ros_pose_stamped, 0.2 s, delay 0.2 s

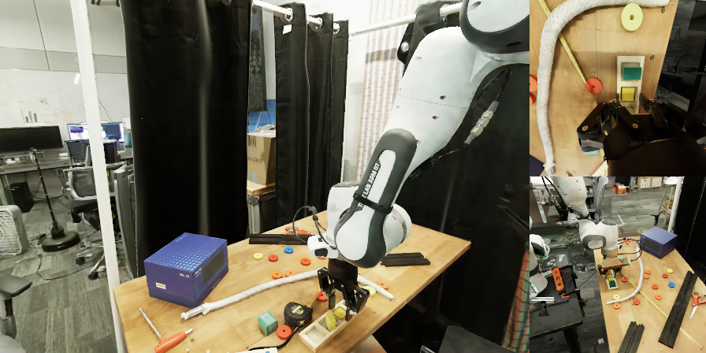R 414 -61 25, 0 0 -100, -100 9 0, 44. Camera 129 469 541, 70 -67 -25, -70 -72 -3
pose: {position: {x: 0.4143, y: -0.0615, z: 0.0249}, orientation: {x: 0.675, y: -0.738, z: -0.002, w: 0.001}}
gripper: {position: 0.0444}

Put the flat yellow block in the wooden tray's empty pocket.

pose: {position: {x: 0.4156, y: -0.0608, z: 0.0845}, orientation: {x: 0.675, y: -0.738, z: -0.001, w: -0.002}}
gripper: {position: 0.0448}
